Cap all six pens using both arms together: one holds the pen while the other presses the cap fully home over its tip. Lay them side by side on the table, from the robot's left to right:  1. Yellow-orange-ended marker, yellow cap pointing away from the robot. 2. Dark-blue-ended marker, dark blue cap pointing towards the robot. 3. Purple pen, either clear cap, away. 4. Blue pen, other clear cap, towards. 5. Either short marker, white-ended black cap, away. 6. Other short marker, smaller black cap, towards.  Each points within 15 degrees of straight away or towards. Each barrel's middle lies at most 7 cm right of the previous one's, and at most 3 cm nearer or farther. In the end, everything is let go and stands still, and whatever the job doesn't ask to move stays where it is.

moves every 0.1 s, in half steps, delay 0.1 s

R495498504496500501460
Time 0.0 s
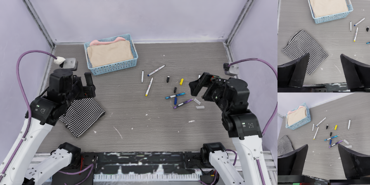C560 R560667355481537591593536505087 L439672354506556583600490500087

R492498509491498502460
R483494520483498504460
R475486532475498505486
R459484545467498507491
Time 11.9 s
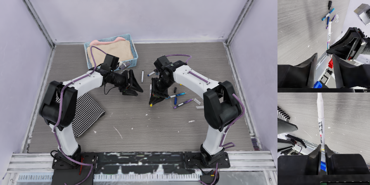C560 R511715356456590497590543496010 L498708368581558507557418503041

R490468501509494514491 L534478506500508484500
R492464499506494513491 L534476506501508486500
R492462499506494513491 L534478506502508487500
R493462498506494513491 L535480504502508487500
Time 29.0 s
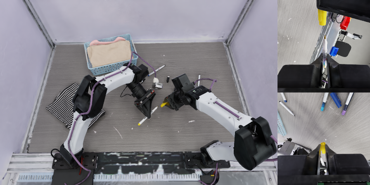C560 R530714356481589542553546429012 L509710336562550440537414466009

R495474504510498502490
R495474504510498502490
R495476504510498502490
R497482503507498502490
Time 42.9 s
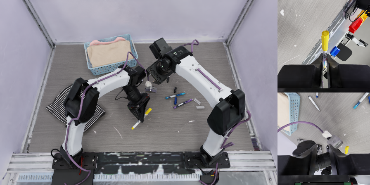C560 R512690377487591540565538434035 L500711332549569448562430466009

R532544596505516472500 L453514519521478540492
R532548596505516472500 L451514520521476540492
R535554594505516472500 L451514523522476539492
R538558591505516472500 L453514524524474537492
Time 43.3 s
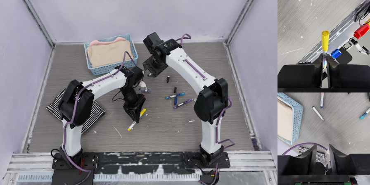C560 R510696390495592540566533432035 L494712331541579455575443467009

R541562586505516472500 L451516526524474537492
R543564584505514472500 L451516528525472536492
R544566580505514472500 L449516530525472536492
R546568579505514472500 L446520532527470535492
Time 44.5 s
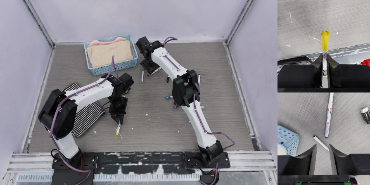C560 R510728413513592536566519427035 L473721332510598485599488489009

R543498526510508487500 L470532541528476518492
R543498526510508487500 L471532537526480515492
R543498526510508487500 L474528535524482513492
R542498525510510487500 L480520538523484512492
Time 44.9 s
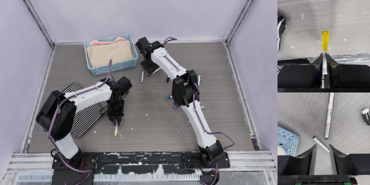C560 R510728414514592536566519427035 L470725332504599491600496495009

R539498522508508488500 L484518537521486509492
R531500515507506489500 L487518534518488509492
R519500507504504492500 L486520530516488507492
R507500499 L488522529514490507492
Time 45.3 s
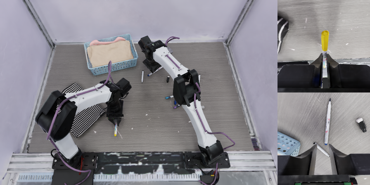C560 R515728417519590539564519425035 L469728333503600494600497498009

L488518529514490507492
R499500496 L490512529514490507492
R497500497 L489510527512490508492
R497500497 L487510524511492509492
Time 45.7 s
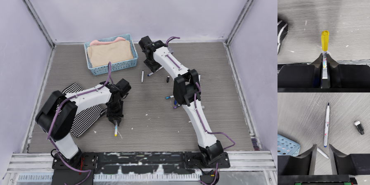C560 R516728417521589540564518425035 L469729334504600496600496498009

R497500497 L487510524511492509492
R497500497 L487508524511492509492
L487508522509492508492
L489508515506494508492
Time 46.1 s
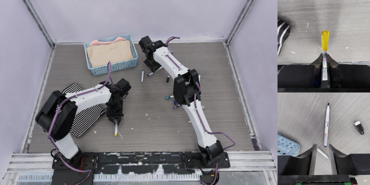C560 R516728417521589540564518425035 L469730336502600498600498500009

L494506508504496505492
L496506501
L497504497
L499502496
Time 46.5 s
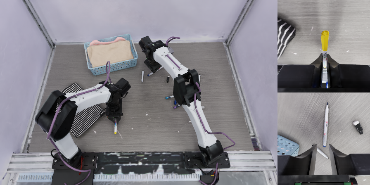C560 R517728417522589539564517425035 L467730337500600501600500502009

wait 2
R499504498
R499504498
R497516500
R497528500498496501500
R497540500
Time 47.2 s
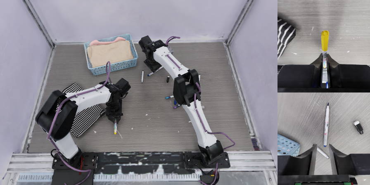C560 R516727417521589540564518425035 L467730337500600501600500503009

R497550500
R497542500
R497534505
R497528505
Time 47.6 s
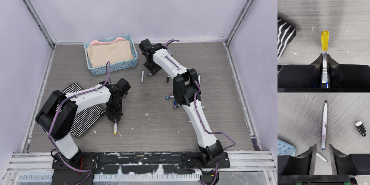C560 R517733416522590538564516425035 L467730337500600501600500503009

R495524507
R497518505
R498520504
R498524501
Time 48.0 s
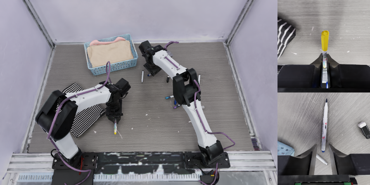C560 R516736417521590539564517425035 L467730337500600501600500503009

R500524500
R500522500
R500520500
R500520500
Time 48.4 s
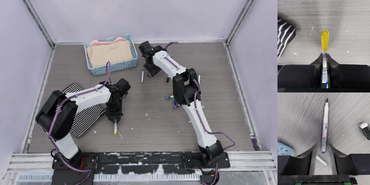C560 R516736417521590539564518426035 L467730337499600501600500503009

R500520500
R500520500
R500520500
R500520500
R500520500
R500520500
R500520500
R500520500
R500520500
R500520500
R502520499500500500464 L501510502
R502520499500500500464 L501518502
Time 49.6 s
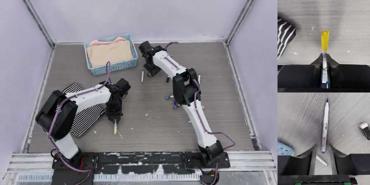C560 R516737417521590540565518426030 L467730337499600501600501503009

R500518500501500502476 L501530502
R503516497498500501491 L503538503
R502516496497500500492 L505540506
R502514496497500500491 L508536509
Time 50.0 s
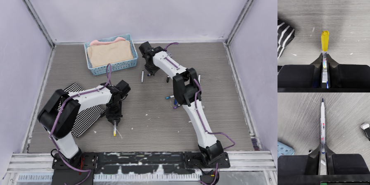C560 R516737417520589541565519426010 L466734336498600499600502503009

R502504496 L510524512505502496492
R502492496 L510514512505502496492
R500466497 L510508512505500496519
R499440496 L508508512505500496519
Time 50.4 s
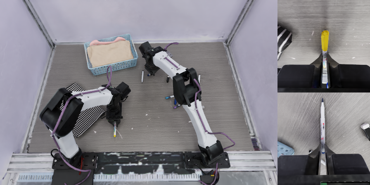C560 R516737417520589541565519426009 L466737336497600498600503502009

R487416482500492503492 L508508512505500496517
R477398470502486506492 L510508512505500496500
R470396458502484509492 L512508511505500496500
R459378445508478512492 L512500511505500496500
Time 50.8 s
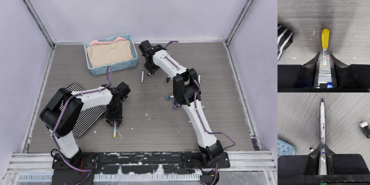C560 R515734416519590539566517427009 L465737336497600498600503502026

R451364442511474517492 L510490512505500496500
R449364436514472517492 L510484512505500496500
R445370441518470521492 L513466515502500493500
R447382437519470523492 L518448519501502492500
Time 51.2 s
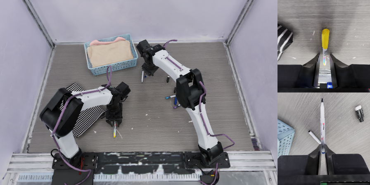C560 R510724406511591540573520434009 L466737336497600498600503502026

R450394432517468523492 L522432523499502490500
R453400429519468523492 L529424528494506484500
R452404428522466526492 L529422528488508479500
R457410424522466526492 L529426528482510476500
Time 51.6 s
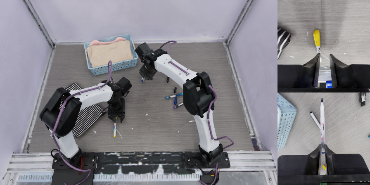C560 R505717395499590543579527445009 L470731340504600499600496502026

R457418424523464528492 L531432531478512471514
R458426425523464528492 L534440528474516469514
R463436434522468526492 L531446521477516470511
R462450440522468526492 L536442530479516463500
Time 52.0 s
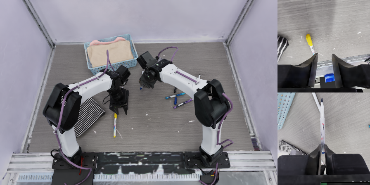C560 R502713380485588545584535459009 L476724348518598492598482500039

R460460447522468526492 L538436536478516456500
R463470468519474523492 L541430552482516447500
R461472491520482520492 L542432559483516443500
R462462511518488519492 L536432556488516442500
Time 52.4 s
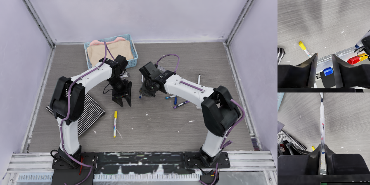C560 R500715371474586545586541471009 L481718357536592484593464497040

R470458515516492516492 L535432554491516440500
R477454509513494512492 L534434555494514437500
R480456507511494509492 L529434556497512437500
R484460506509496508492 L523444536498510452500
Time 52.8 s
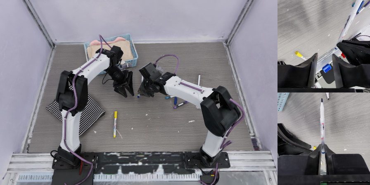C560 R498715372470583547585545474009 L485714369557580480581441494040

R485460504509496508492 L521446532501508455500
R485460504509496508492 L519448526502508456500
R485462504509498508492 L520448533505506456500
R490468506508498506492 L517454533505504459500
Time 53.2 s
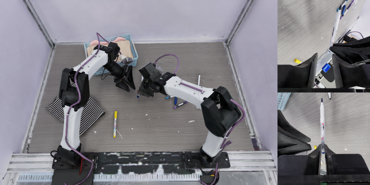C560 R497714372468582548585547476009 L488711375570568479568427492040

R492478506504500505492 L518458527504504465500
R495490507 L519460523506504466500
R498496504 L520460520507504471500
L520466514506502476500
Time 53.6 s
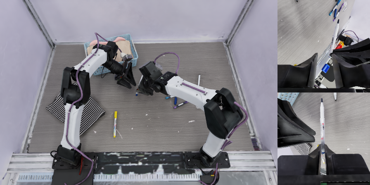C560 R496710372466580550584550478009 L489710379578559479559420492040

R503506500 L520468512506502479500
R503506500 L522472510507502481500
R503506500 L521474506504502483500
R503506500 L518476503502502487500
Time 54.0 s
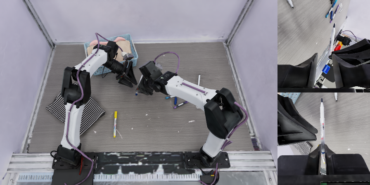C560 R496710373465579550584550478009 L491710381581555480554417489040

R504508499 L513476500499500490500
R504508499 L509476498498500491500
R504508499 L507476496497500490500
R504508499 L508476494497500490500
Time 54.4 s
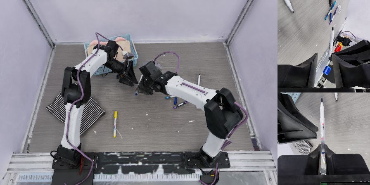C560 R496709373465579550584550478009 L491710382582554481553416488040

R504508499 L508476494495500491500
R504508499 L506478495496500493500
R502506499 L503482495
R502506499 L502486496
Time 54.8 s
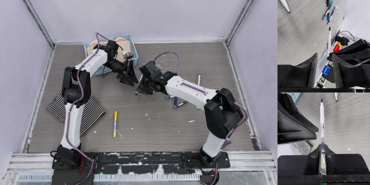C560 R496710373465579550584550478009 L492708382583552480550414489040

R502506499 L502488499
R502506499 L502490499
R500504500 L499492498
L499492498
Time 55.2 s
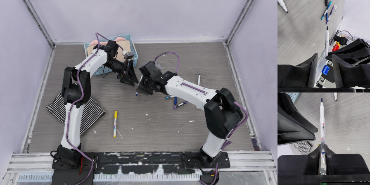C560 R496710372466580550584550478009 L492708381584550480549414490040

L499492498
L500494500
L500494500
L500494500
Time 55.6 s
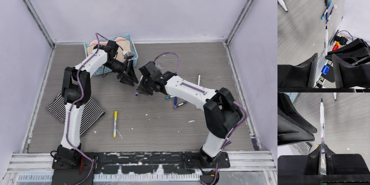C560 R496710372466580549584549478009 L492708381584550480549414490040

L500494500
L500494500
L500494500
L500494500
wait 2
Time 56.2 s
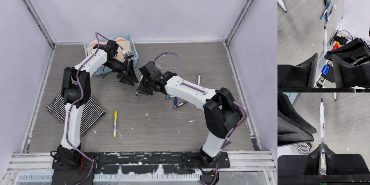C560 R496710372466580549584549478009 L492707381584550480549414490040

hold
L500504500
L500504500
L500504500
L500504500
L500504500
L500504500
L507508499
L514512498
L525518495
L529524494
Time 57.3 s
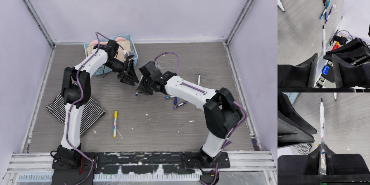C560 R496710372466580549584549478009 L494707381584550480549414489040

L530528493
L529526497
L518518503503498500494
L509510508504498502494
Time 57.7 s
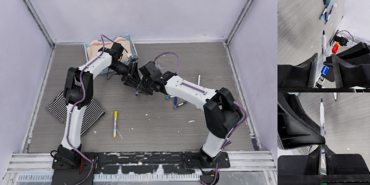C560 R496710372466580549584549478009 L498710378584550478549413490040

L502506509504498502495
L499506508
L499504508
L499504508
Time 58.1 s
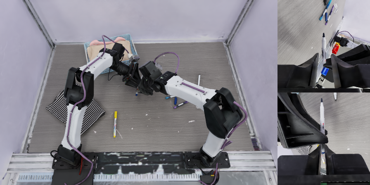C560 R496710372466580549584549478009 L499710378584551478550414490035

L499504508503498500465
L500504506502498499465
L498502504500498500478
L498502501500500500492
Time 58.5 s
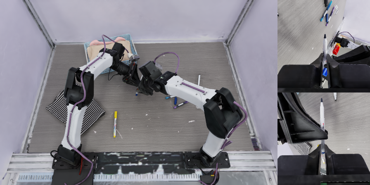C560 R496710372466580549584549478009 L499711379583551479550414489009

L498502501500500500492
L498502501500500500492
R500500500500500500517
R501500502500500500518
R500500500500500500516
hold
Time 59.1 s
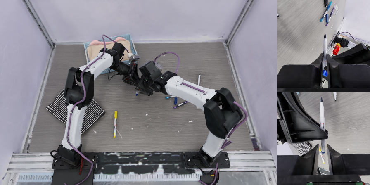C560 R496710373466580549584549478025 L499711379584551480550414489009

R505492493
R508482488
R522462479500500497500
R534442469499500496500
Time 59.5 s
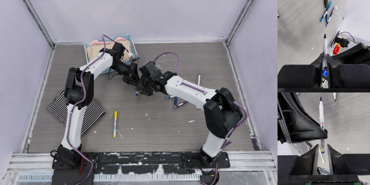C560 R496711372467581549584549477025 L499711379584551480550414489009

R560440475495498488500 L502502490499502498492
R582450488492494478500 L504502481498504501492
R580474495489494475500 L505502478498506501492
R592508498481490469500 L507500465500510500492
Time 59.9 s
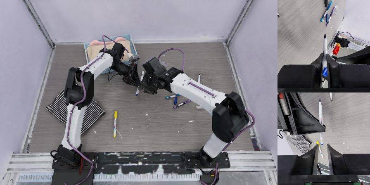C560 R503702371470582548586545476025 L499711379583551479550414489009

R594526491476486465500 L513496450502516499492
R584532492474484467500 L513496444502516499492
R584544492472482466500 L514490430502522499492
R589550490467482467500 L514486420504524499492
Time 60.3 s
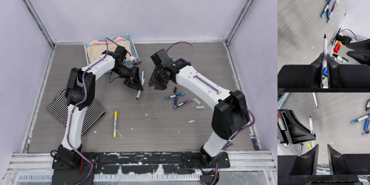C560 R515702373480589541591532475025 L501713374582552475550414488009

R583548487467482470500 L511486420504526499492
R585548489465482474500 L509488409503528497492
R585550486464480476500 L505488404503530497492
R581550484463480478500 L502492404502528499492
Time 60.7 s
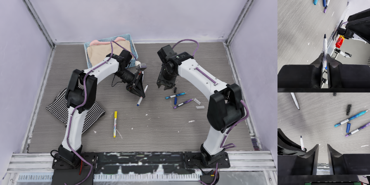C560 R528709375491595528595517475025 L503712363578552466548415481009

R581558481463480481500 L500490403500530497492
R574558476464480486500 L498488410502528496492
R566556476465480490500 L496490417500526497492
R549542477472484492500 L493490436500520497492
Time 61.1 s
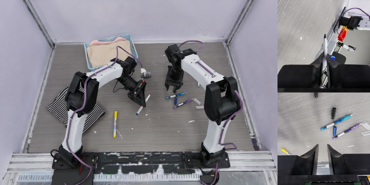C560 R539716376498599514597505478025 L504712350573552456545415474009

R534538479478486495500 L493490445500516497492
R523536478482488497500 L493490454500514497492
R518534477485488497500 L491490455499512498492
R515536477486490499500 L494490458499512498492
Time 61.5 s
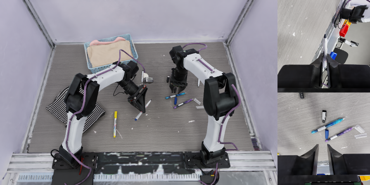C560 R545721376500600506598501481025 L503712343570552451543414471009

R515536477486492499500 L495490463499512498492
R515534477486494499500 L494492468499510498492
R512536477487496498500 L494492471499508498492
R509538474489496499500 L492492472499508498492
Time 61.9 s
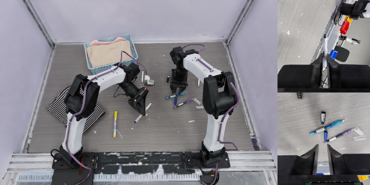C560 R546724376500600505599501484025 L503711340568552448541414469009

R506540474489496499500 L493492470499508498492
R508538475489496499500 L493490470499508498492
R506532479492496499500 L494492474497506500492
R506528476492496499500 L495492478497506500492
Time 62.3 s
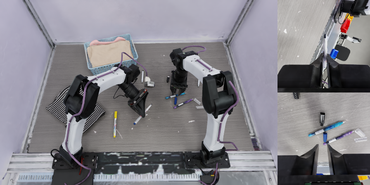C560 R546726375500600504599500484025 L503711337567551446540414468009

R506524476490496501500 L496492483
R506520476489496499500 L496492485
R506518476489496499500 L496492485
R506518476490496498500 L497492487
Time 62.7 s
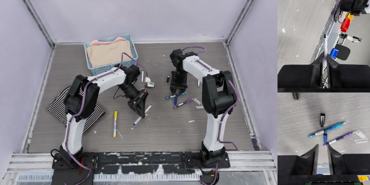C560 R546727375500600504599500484025 L503711337567551446540414468009

R506516476490498498500 L498494488
R506512482492498499500 L498494491
R502504490 L499494496
R502500496 L500496497
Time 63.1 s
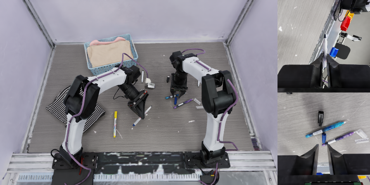C560 R547730373501600500599499485025 L502711335565551444540414468009

R502498496
R502498496
R500498497
hold
